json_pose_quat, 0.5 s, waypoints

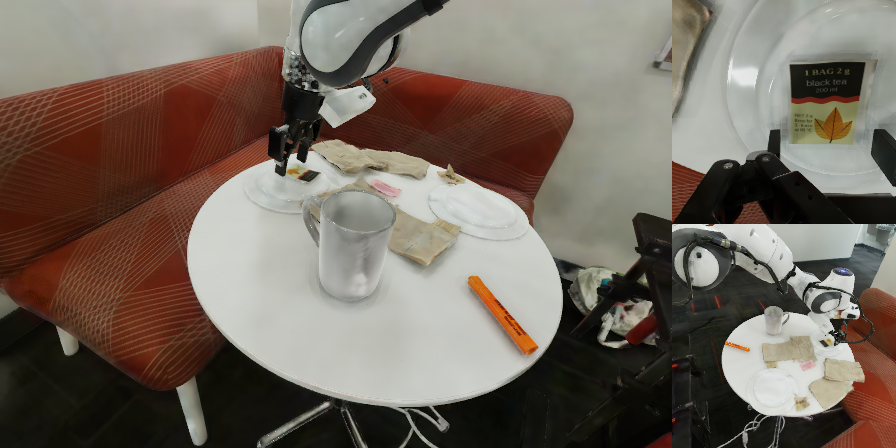R 819 2 31, 19 0 -98, -2 100 0, 69. Camera 461 480 341, 36 -71 -60, -86 -51 8
{"arm": {"position": [0.819, 0.002, 0.031], "rotation": [0.097, -0.009, 0.995, 0.001], "gripper": 0.069}}

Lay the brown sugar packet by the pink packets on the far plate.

{"arm": {"position": [0.767, -0.043, 0.088], "rotation": [0.076, 0.018, 0.997, 0.003], "gripper": 0.060}}
